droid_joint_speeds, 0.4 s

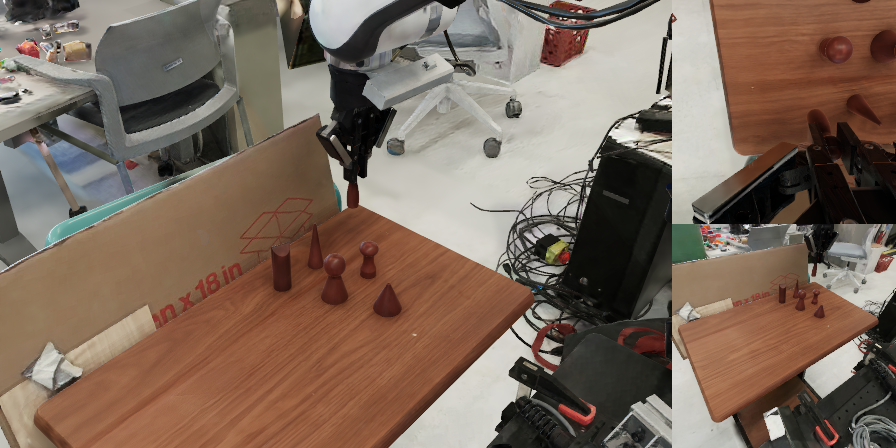R joints -28 41 17 -86 -13 125 -6, 690 -164 142, -1 2 -100, 0 100 2, 17. Camera 74 507 703, 57 -58 -58, -72 -70 0

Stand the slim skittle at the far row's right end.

[0.04, 0.21, -0.06, 0.03, -0.04, 0.18, 0.03, 1.00]
